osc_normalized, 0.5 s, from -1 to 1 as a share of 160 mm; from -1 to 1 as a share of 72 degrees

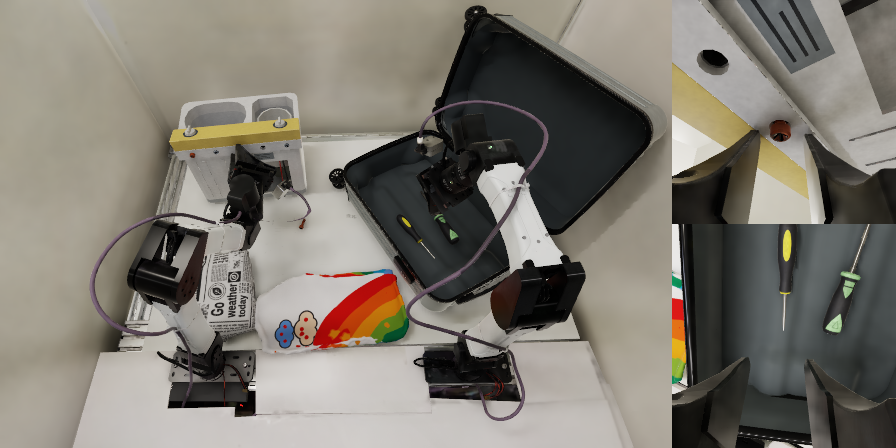R 327 -240 228, 36 27 -89, 59 -81 -1, 42. L 489 260 234, 99 12 -2, -7 48 -87, 31. Camera -174 -17 949, 53 2 -85, 1 -100 -2

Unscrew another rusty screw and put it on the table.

[0.000, 0.000, 0.000, 0.000, 0.000, 0.000, 0.03, 0.002, -0.002, -0.001, -0.001, -0.001, -0.002, 1.00]
